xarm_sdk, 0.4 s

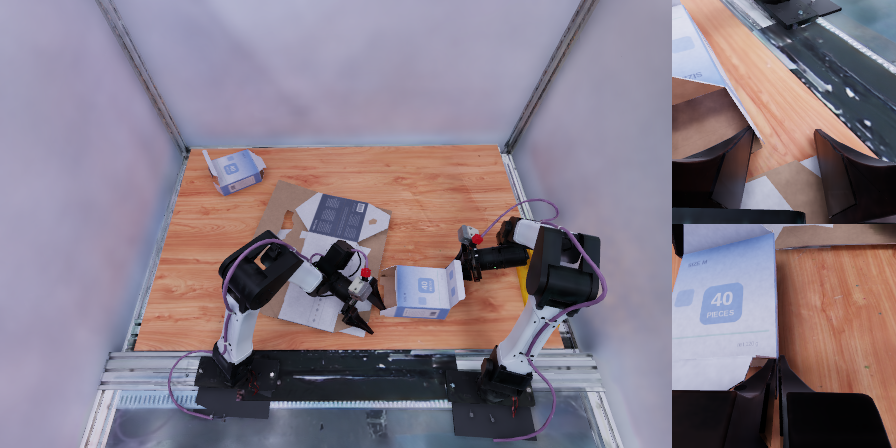R 281 -222 46, -1 93 -37, 98 -6 -17, 2. L 148 -38 21, -54 -83 -16, -84 54 3, 61. Camera -146 34 953, 53 5 -85, 6 -100 -2
right.set_servo_cartesian([280.8, -222.3, 45.8, -155.4, -65.7, 63.8])
right.set_gripper_position(24)
left.set_servo_cartesian([147.6, -37.6, 21.0, 168.4, -80.7, -111.3])
left.set_gripper_position(593)

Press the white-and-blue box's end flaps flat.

right.set_servo_cartesian([282.0, -224.3, 44.9, -156.8, -65.6, 64.7])
right.set_gripper_position(0)
left.set_servo_cartesian([145.9, -41.3, 25.1, 174.8, -79.3, -105.5])
left.set_gripper_position(594)
